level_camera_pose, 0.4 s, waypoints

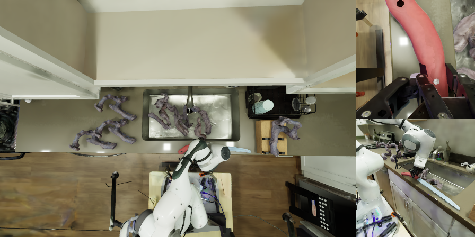R 58 1134 -89, -41 91 3, 6 -1 100, 30. Camera 1150, -6 99 10, 100 6 0
R514783228459591503506499600030

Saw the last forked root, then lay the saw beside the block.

R514766228460590516506485599000
